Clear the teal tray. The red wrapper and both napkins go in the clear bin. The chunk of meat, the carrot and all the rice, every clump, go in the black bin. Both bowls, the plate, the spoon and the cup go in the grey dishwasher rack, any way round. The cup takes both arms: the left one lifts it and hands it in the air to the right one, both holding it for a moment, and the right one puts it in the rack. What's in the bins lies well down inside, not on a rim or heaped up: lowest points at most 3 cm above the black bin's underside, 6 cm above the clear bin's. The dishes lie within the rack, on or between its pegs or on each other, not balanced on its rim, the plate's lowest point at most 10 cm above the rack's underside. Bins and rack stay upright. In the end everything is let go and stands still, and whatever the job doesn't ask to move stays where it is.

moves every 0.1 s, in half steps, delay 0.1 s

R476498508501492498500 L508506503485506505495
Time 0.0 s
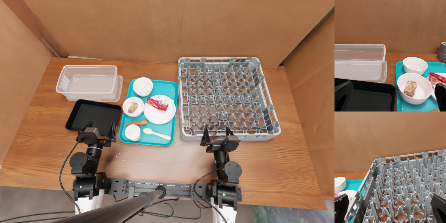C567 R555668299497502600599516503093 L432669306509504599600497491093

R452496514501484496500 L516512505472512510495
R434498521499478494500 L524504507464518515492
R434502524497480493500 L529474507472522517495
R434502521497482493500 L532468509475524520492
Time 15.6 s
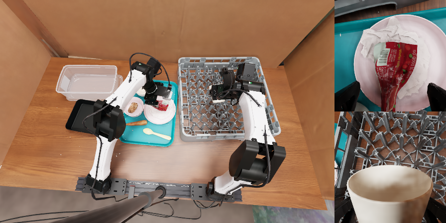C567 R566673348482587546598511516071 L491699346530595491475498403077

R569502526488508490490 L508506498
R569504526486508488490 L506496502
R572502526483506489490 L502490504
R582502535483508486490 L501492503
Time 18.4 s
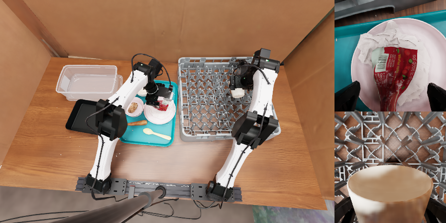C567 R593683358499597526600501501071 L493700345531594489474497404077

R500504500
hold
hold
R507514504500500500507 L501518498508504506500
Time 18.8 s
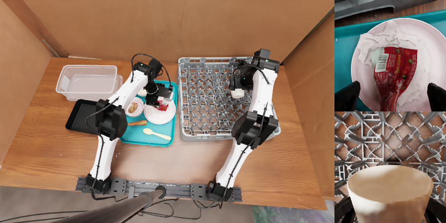C567 R593683358499597526600501501071 L493700345531594489474497404077

R514528507 L501534498516510513500
R514544504 L498550492516512515500
R509558497494500501500 L496544495519512515500
R502550494493500503500 L492530502515508510500
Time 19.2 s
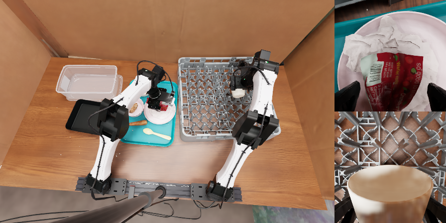C567 R595688360500596527600500501072 L494712343524597491469499405077

R499534494 L489516505513504506500
R499520497497500501517 L493502510512502500500
R499514497497500501517 L493500507509500501500
R499510497497500501509 L496490507507500500500
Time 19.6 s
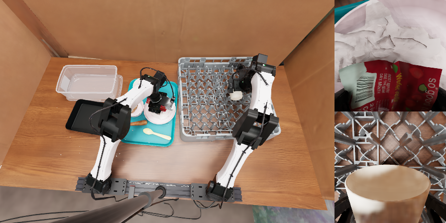C567 R595691359499597526600501501087 L493717343522597493468500405077

R499508497 L496486507507500500500
R499496497500500500500 L496484507507500500500
R499484497 L496486507507502500500
R498454499504500498500 L496486507507502500500
R502422501508500498500 L496486507507502500500
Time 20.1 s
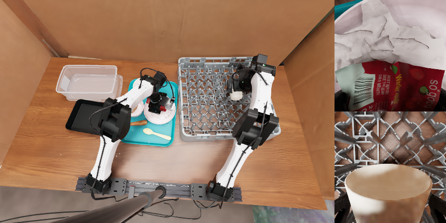C567 R594691358498597524600501501088 L493717343522597493468501405077

R505410511512500496500 L497486505507500500500
R506418513512500496500 L497486505
R503442509509500497500 L498488503
R504478508 L501490503501500498495
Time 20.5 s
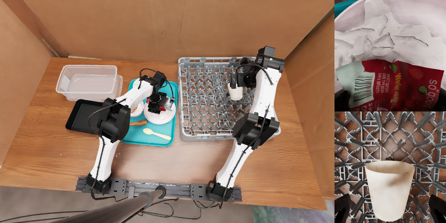C567 R595675359501595531600498502088 L492717344521598495467503406077

R502508504 L503494502501500498495
R503514502 L503496502501500498494
R502514504 L502496501501500498494
R502514504 L502496501499500497494
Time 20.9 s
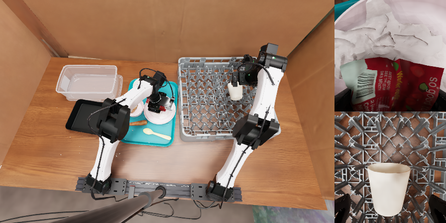C567 R594673359501595532600498502088 L493716344521598496467503406068

R504516505 L502498501499500497494
R502522504494500501500 L502494501499500497494
R502520501493500503500 L502488501499500497494
R502512501 L502466501499500497494
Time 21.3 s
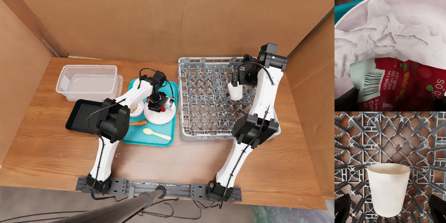C567 R595675359501595530600499502088 L493716344521598496467504406060

L502444501499500497494
R500496500 L504418508502500497495
R500496500 L511402517506500494495
R500496500 L511402517507500493507
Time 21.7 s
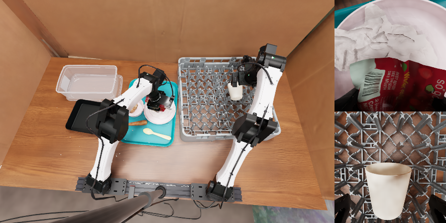C567 R595676359500596529600499502088 L492707343520598494467501406059

R500496500 L510422514506500494500
L508438510503500495500
L506452509
L507460507
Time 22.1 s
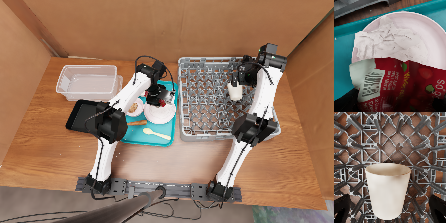C567 R595676360501595530600499502088 L492696344521598496467503406059

L506472506
L506480506
L506486506
L506492506
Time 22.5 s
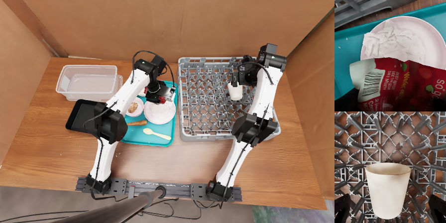C567 R595676359501595530600499502088 L493689345522598498467506406059

L505500503
L503506502
L505514503
L505522503
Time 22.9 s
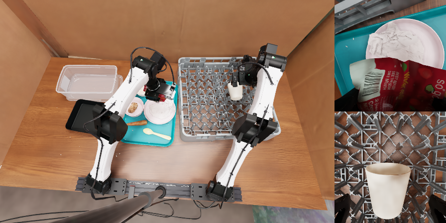C567 R595675359501595530600499502088 L493684345523597500467508406059

L505530503492498502500
L503534502492498502500
L503534502492498502500
L503534499491500503500
L503532499491500503500
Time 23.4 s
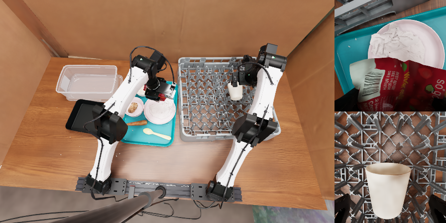C567 R595675359501595530600499502088 L493685345523597499467507406059

L502524501
L502508501
L502496501
L502494501
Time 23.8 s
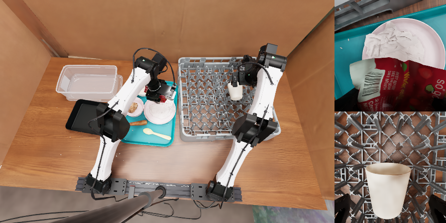C567 R595675359501595530600499502088 L493689345522598496467503406059

L501494503
L499496502
hold
hold
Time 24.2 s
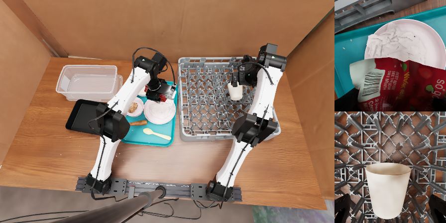C567 R595675359501595530600499502088 L493688345522597497467504406059

hold
R474498485498492499500 L472496510502484497500
R448498470497482498500 L447492522504468493500
R447490468497482498500 L448490514503470495500
R434464469503478495495 L432466520506462494500
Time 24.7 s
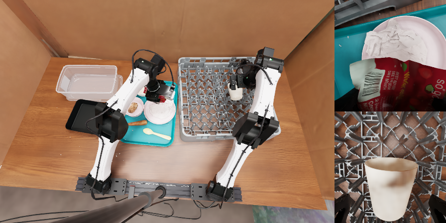C567 R592681355498597524600501505088 L489692347523597497475503403059

R423456471507474493495 L430456523510456492500
R414464460503470492494 L423456526509452489500
R412472459502470494500 L415460528508448491500
R416482457500470493495 L413466526507446490500
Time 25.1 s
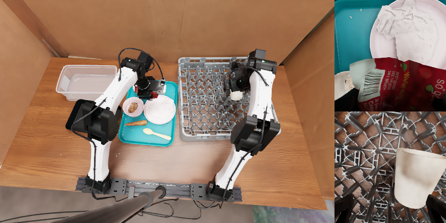C567 R581678351496597524598499518080 L478689352526596507496508400059

R420486457500470493500 L417468524507446490500
R422488455500470493500 L418468523507448490500
R422490455501470491500 L418466523507448490500
R423492454501470491495 L418466523509446489500
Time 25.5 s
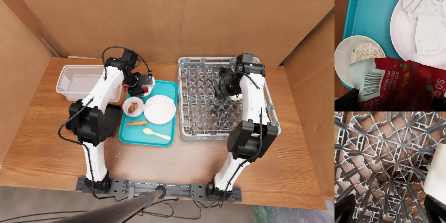C567 R568679345494598520595499533077 L466687357527595516522510403059

R424494452501470491495 L418466523509446489500
R425494453500470493494 L417466520507446490500
R427496452500472493500 L416466521507446490500
R425496453501472491495 L415468523508446491500
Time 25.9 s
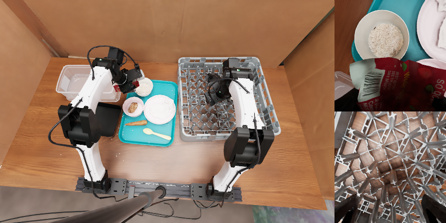C567 R556680338492598517588499547069 L454685363526593526547511412059

R427498452501472491500 L414468522508446491500
R428498453501472491500 L412468521508446491500
R431500452500472493500 L409468522510444492500
R431500452500472493495 L409472522509444494500
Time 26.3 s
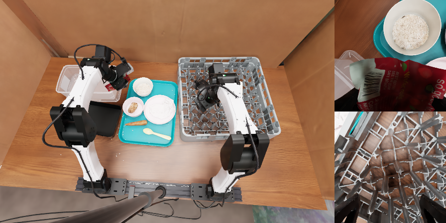C567 R544682331492599513581499559066 L441684368523591535568511427059

R431502452500472493495 L410474520509444494500
R429502451500472493494 L409480522509444494500
R431502452502472494500 L408486523509444494500
R432502450502472494495 L407498520506444494500
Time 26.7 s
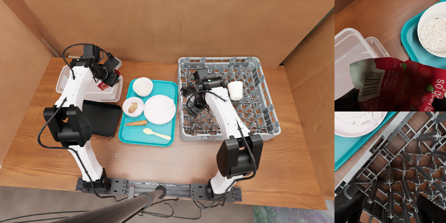C567 R532684325492599508571499571058 L429682373516588544585510448059

R434502452502472494500 L409510522504444493500
R434502452502472494500 L409524522504444493500
R434506452502472494500 L409538522502446494500
R437510451502474494495 L415562516497448493500
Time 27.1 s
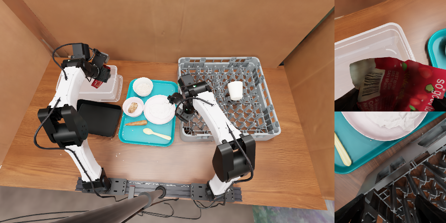C567 R520686318493600505559500581055 L417681379508585553595509471059

R437514451502474494495 L422578513496450492500
R439524450499474494494 L435594508494458494500
R438532452499476494495 L442604500493464496500
R454532460499482494500 L457592493492474497500
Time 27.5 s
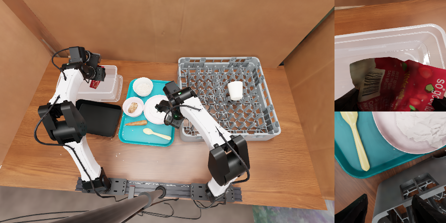C567 R509689312494600504546500589047 L408690383501583555599506489059

R457544460496482492495 L466594494491480499500
R457556457494480491495 L469592499494484501500
R455562456494480491500 L473594501493486503500
R464570460494484491500 L476592493489488502500
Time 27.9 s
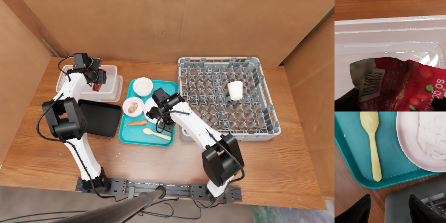C567 R500695308494600501536501593042 L406701386500583556600504494059

R474576466496488492500 L478580493492490502500
R492574473497494493500 L478558493493490503500
R502568475497496493500 L481544490493492503500
R507542478497500493500 L480536487495492504524
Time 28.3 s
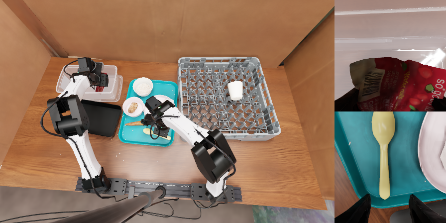C567 R496705306495600501532501595042 L406709386500584554600503495059

R508526481497500493500 L481528490496492502524
R505516484 L480526487496492502513
R505514484 L481528485495492504500
R505514484 L479522484495492504500
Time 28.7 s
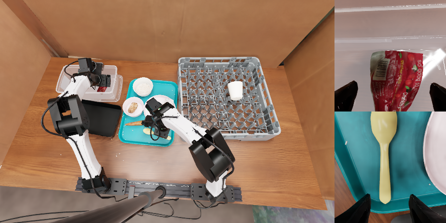C567 R496706305495600500532502595042 L406709387500584554600504495083

R504514483 L480518482493492503500
R504510486 L484484477496492502500
R503506492 L485452471496494502500
L488446475498494503500
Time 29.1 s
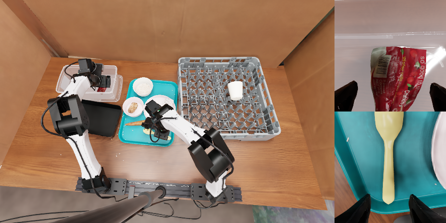C567 R497708303498600499532502595042 L406711384500586550600503496083

L486412481505494503500
L484384487511494505500
L485372490513494506500
L483378496514496504500
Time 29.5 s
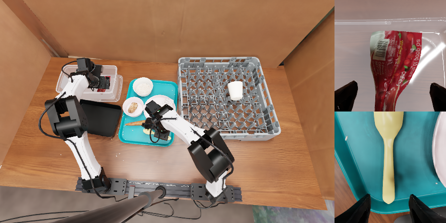C567 R497708303498600499532501595042 L406705379500589546600502496083

L484388502516496505500
L484398502516496505500
L484404502513496506500
L483406503514496507500
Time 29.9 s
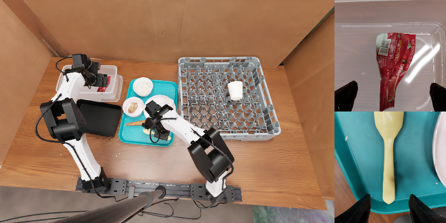C567 R497708303498600499532501595042 L406698378500589546600502496083

L484408506516496505500
L483412503516496505500
L483414503516496505500
L486414503514496507500
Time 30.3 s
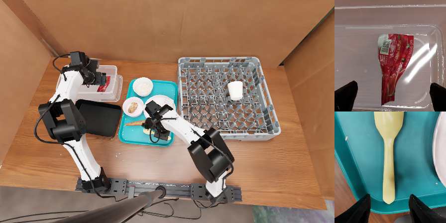C567 R497708303498600499532501595042 L406695378500589546600502496083

L486414503514496507500
L487418506516496505500
L487424506516496505500
L487430506516496505500
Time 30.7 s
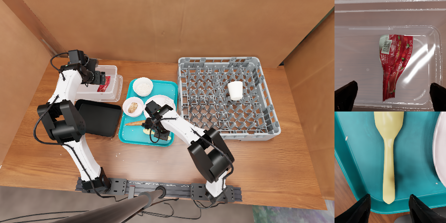C567 R497708303498600499532501595042 L406693377500588547600502496083

L487434506513496506500
L485434505513496506500
L487434506514496507500
L488442504514496504500
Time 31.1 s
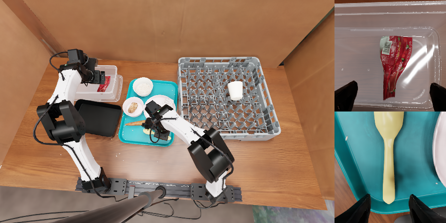C567 R497708303498600499532501595042 L405689378499587548600503497083

L491462503509496504500
L493486503
L498506503
L501510503
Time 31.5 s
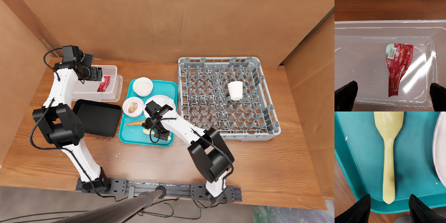C567 R497708303498600499532501595042 L404683378497585552600505498083

L501510503
L502510501
L502510501
L502510501
L503510499
L503510499
L503510499
L501510498
R496520499 L501510498
R492540502 L501510498
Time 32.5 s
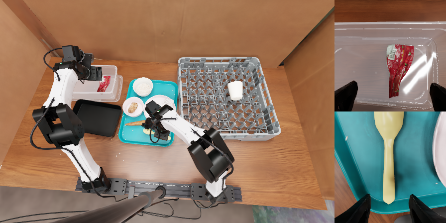C567 R496709304497600500532501595042 L404683378496585553600505499083

R495550497 L501510498
R502558494496502495500 L501510498
R507556490493502493500 L501510498
R509548489493502493500 L501508498
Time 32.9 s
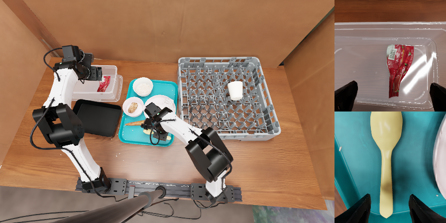C567 R495714304495600502531499595042 L404683378496585553600505499083

R507534493494502494500 L501508498
R506528494494504494500 L501510498
R506526494494504494492 L526508500
R506526494493504496492 L549508501502500501500
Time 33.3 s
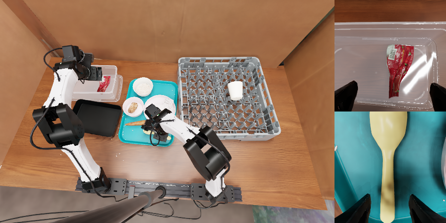C567 R495715304496600502531499595038 L404683378496585553600505499083

R506524494493502496490 L572508500503498502492
R506524494493502496493 L597506495502498501492
R505520496496502495500 L601488495505496503500
R504510498 L569472497509494504500
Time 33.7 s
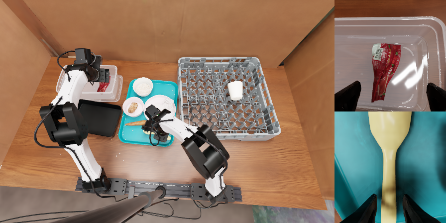C567 R495718303497600500531501595028 L417689380496585552600506498075

R502504501500502500473 L561466495511492505495
R502502501500500500473 L567462494512492503495
R503502499500500500484 L578458494514492504500
R503502499498500499484 L568456495512494503500
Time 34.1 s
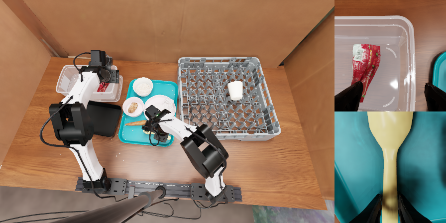C567 R495718303497600500532501595018 L428691380493584553600508500071

R503500499498500499484 L567458494512494503500
L567462496515492503500
R502498501 L555464496515492503500
R500472500 L565470492512494503493
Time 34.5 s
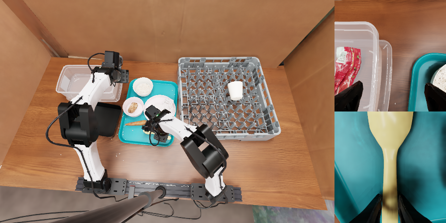C567 R495718303497600500532501595018 L439690381491582557599510502071

R500446500 L565474492509494504493
R496418507 L561476495509492504493
R486394517507500507490 L559480498511494502500
R480376527514500512490 L554486502511494502500
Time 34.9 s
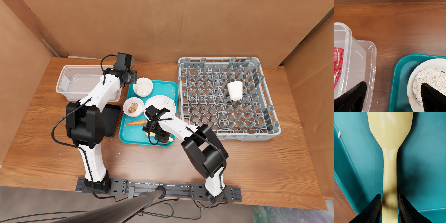C567 R498713300503600493532506594018 L450690380489580559599512503061

R477394531517500514490 L534488503508494503500
R484396528516500513490 L537496503505494503500
R494392520511500509490 L544500505505494503500
R497384522512500510490 L555498507508496503500
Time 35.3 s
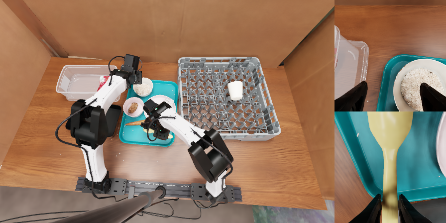C567 R498702300503600493532506595018 L455691380486579560599513506061

R514392533516494513490 L572496507509496504493
R542408538516490513490 L581496508511494502493
R545430534512488510490 L567492511511494502500
R556442532511484509490 L567498508511494502495
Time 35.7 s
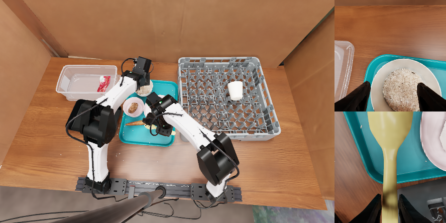C567 R503691304501600495532504595018 L468694381485577562599514506054

R562448529511480509490 L567502508509492504495
R577448532511478509490 L578506506511492505500
R559456520510480507490 L563502503509494504500
R561466514506478506490 L539520499508494503500
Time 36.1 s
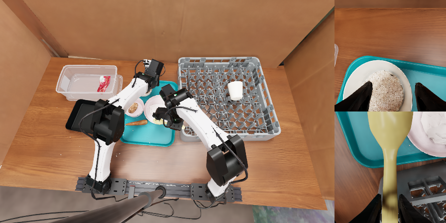C567 R514687309499600498527502596018 L479697381483575565598516508050

R569472512504478505490 L515534503506494502500
R574472511504480505490 L507542504505494503500
R570472510506480506490 L499540494499496504500
R558474507506480506490 L496534488497498505500
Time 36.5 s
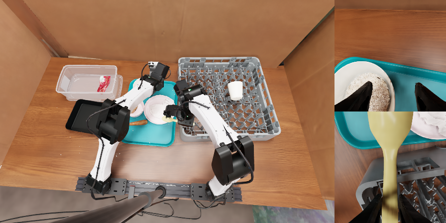C567 R525687312499600498520502598018 L481701383482572567598514510050

R549476506504480505490 L499518487
R529476500504484505490 L501508491
R523478501506486506490 L501508491
R521478502506488506490 L501506491
